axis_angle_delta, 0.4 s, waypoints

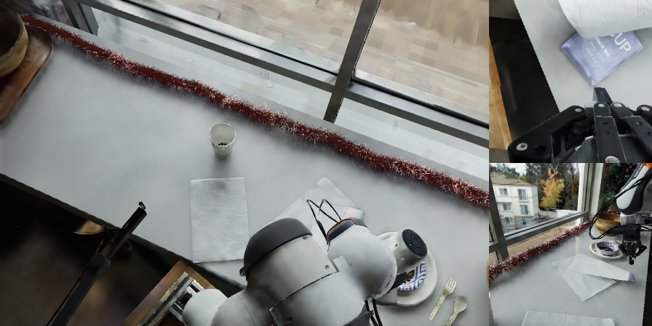R 317 -151 59, -31 9 -95, 94 -10 -32, 0. Camera -19 -36 1270, 36 27 -89, 63 -78 1

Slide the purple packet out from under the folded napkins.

position: -0.8 0.8 -1.6; rotation: -0.34 0.15 0.93 7.5; gripper: 0.0
